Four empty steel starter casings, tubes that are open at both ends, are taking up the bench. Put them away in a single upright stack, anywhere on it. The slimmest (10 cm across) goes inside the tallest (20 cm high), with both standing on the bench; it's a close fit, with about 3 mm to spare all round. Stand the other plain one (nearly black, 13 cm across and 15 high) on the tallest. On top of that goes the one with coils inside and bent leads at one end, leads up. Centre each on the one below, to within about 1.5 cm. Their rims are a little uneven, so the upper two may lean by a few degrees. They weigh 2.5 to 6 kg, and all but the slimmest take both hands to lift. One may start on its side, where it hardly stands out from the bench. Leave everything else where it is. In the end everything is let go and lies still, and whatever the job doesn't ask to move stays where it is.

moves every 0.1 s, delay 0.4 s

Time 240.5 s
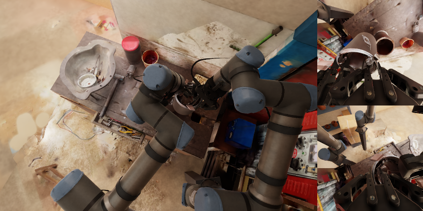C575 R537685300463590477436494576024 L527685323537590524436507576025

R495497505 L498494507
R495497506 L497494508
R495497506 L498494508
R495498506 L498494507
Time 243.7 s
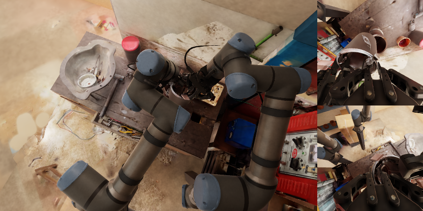C575 R532685311463590476436494576024 L522685334537590524435507576024

R498497498 L501493500
R498497499 L501493500
R498497499 L501493501
R498497499 L501493501
R497497500 L500493502
R497497500 L500494502
R497497502 L500494503
R497497502 L500494504
R496497504 L499494506
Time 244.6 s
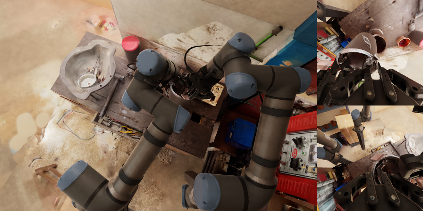C575 R532685311463590477436494576024 L522685334537590524435507576024

R495498504 L498494506
R495498504 L498494506
R495497504 L498494506
R495497505 L498493507
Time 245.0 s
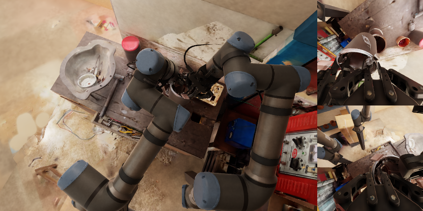C575 R531685312463590477436494576024 L522685335537590524436507576024

R495497505 L498494507
R495498505 L498494507
R495497505 L498494506
R495497505 L498494507
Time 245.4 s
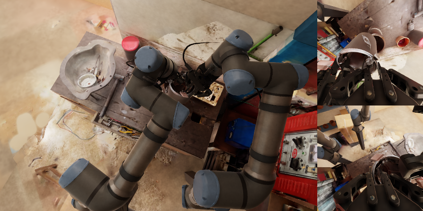C575 R530685314463590477436494576024 L520685337537590524435507576024

R495497505 L498494507
R495497505 L498494507
R495497505 L498494506
R495497504 L498494506
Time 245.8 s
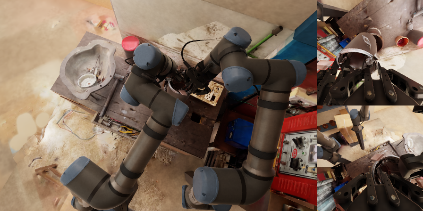C575 R529685316463590477436494576024 L519685339537590524435507576024

R495498505 L498494506
R495497505 L498494507
R495497505 L498494507
R495497505 L498494507
